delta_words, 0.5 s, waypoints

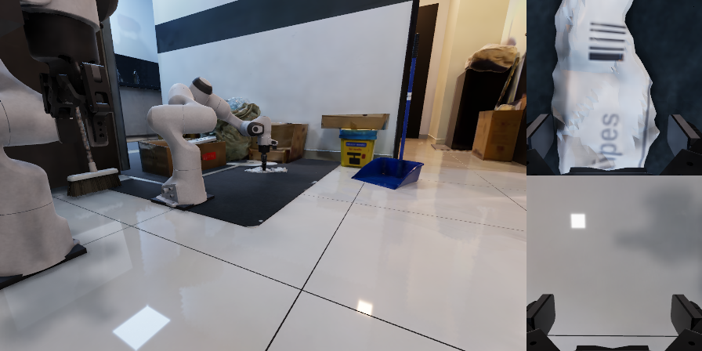R -271 31 353, 1 100 0, -87 0 49, 85. L 4 319 1515, -1 100 -2, 5 -2 -100, 81. Camera 347, 0 24 97, 100 0 0

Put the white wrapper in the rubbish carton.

L right 8 down 10 away 6 tipaway 1 ccw 1 tipright 1 close 4
